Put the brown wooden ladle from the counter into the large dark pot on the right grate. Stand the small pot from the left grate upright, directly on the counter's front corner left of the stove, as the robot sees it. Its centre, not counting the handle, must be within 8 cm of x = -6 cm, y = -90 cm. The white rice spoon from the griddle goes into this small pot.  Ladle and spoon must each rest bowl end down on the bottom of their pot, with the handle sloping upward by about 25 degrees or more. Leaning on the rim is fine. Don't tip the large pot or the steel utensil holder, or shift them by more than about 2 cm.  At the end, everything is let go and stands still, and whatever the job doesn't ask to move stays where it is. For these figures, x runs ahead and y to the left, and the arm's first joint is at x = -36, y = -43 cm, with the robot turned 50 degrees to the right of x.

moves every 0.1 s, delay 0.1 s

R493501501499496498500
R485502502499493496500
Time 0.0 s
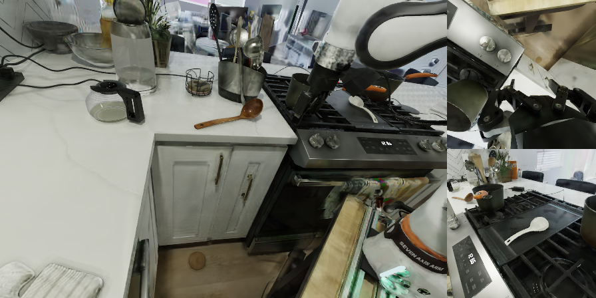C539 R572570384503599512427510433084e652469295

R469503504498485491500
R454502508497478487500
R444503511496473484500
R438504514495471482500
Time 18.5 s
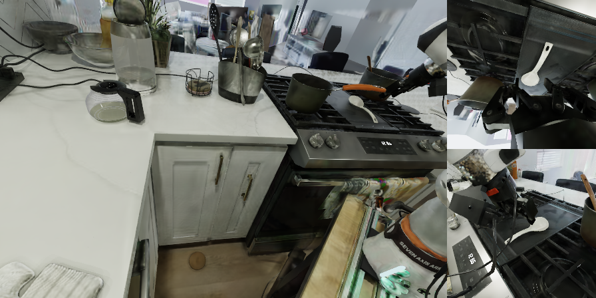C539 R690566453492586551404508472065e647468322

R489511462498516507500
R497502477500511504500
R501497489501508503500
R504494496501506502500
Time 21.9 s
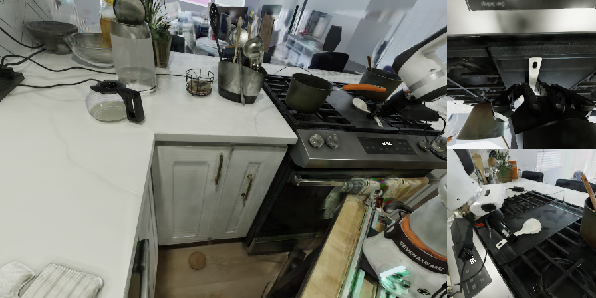C539 R683586447495586551400500490019e645469328

R501509499
R501509498
R501499497
R501489497
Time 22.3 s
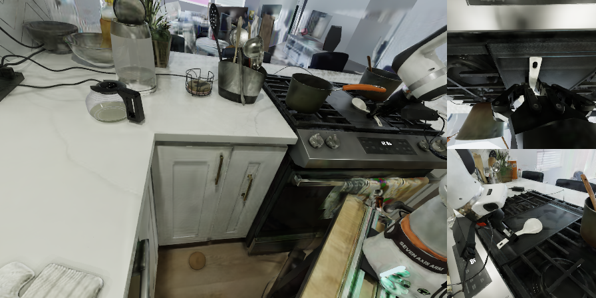C539 R683586448495586551401500490019e644469329

R501471497
R501454497
R500448497
R499445497503501502490
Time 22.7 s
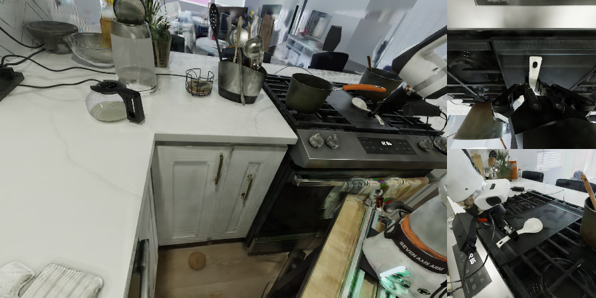C539 R684583448496588547401502489019e645469327

R499456496504501503490
R498468496504501502490
R497477496503500502490
R497482496
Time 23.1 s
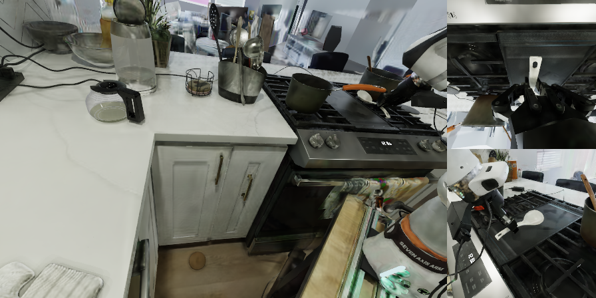C539 R684575448495588548401500489019e647468321

R497484496
R498483497
R498484497
R498488496
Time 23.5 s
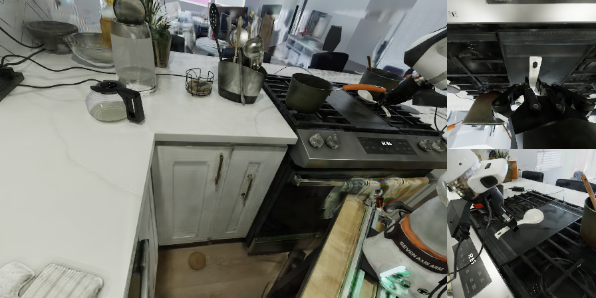C539 R684573448495587549401500489019e647468319

R499494496
R499499497
R499503498
R499504500
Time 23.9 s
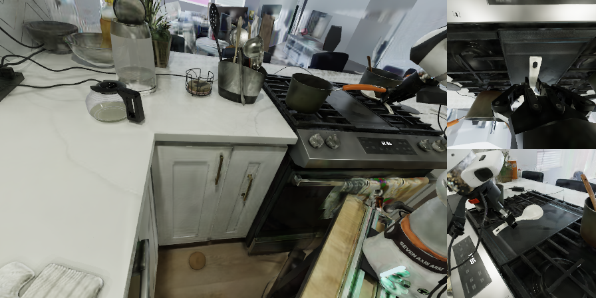C539 R684570447494586550401499489019e648468316

R500503501
R501502502
R502501502
R502501502
